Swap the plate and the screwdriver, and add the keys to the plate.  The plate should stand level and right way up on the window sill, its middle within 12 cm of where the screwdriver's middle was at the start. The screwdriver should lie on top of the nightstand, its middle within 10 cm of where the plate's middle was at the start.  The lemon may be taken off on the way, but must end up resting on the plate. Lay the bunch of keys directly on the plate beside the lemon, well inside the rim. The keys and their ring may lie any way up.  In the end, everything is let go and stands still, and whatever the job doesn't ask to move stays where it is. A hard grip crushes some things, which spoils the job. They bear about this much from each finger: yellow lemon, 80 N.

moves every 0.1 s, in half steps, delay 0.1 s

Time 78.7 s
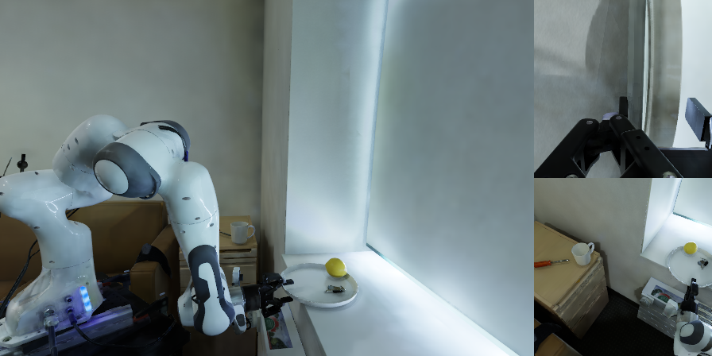C508 R523623450593503537503400501057e438509387

hold
R487498494499500504500
R475500490496500510500
R453498480495500515500
R438496473493500519500
R436488473495500515500
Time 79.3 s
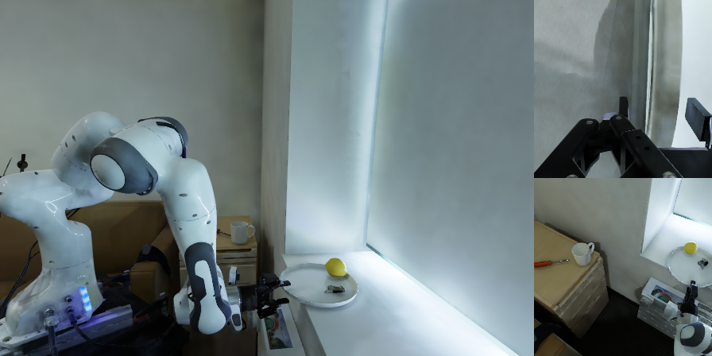C508 R517624448592511537510401504057e436505386

R442484474496502510500
R462484484
R481490491
R494492497500502500460
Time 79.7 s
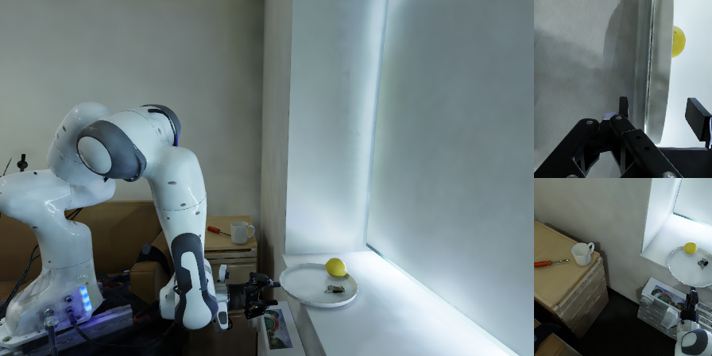C508 R511623445592515537514401505057e434500385

R502494500500502498460
R506496501502502498460
R506496501502502498460
R506496501502502498466
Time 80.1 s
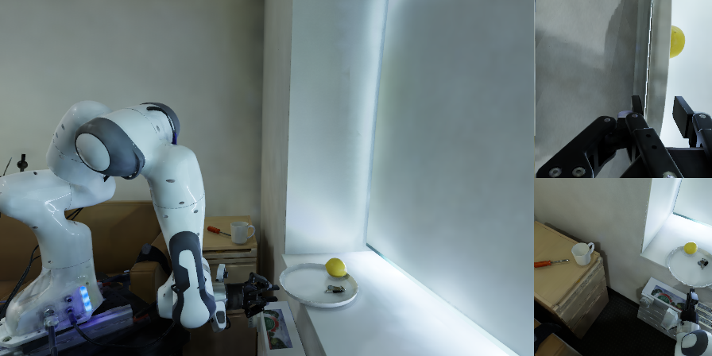C508 R510622445592515537514401506021e433499385

R506496503502500498475
R506496503502500498484
R506496503500500498493
R506496503
